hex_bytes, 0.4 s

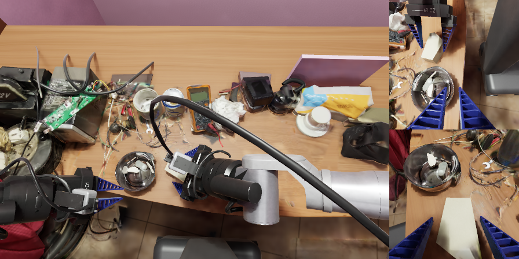R -63 668 107, -66 71 24, 35 0 94, 81. L -207 599 35, 72 69 8, -7 18 -98, 22. Camera 703, -3 95 32, 100 3 0

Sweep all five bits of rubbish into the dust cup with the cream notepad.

9668106358037F97FC35E800800800800800800C9C
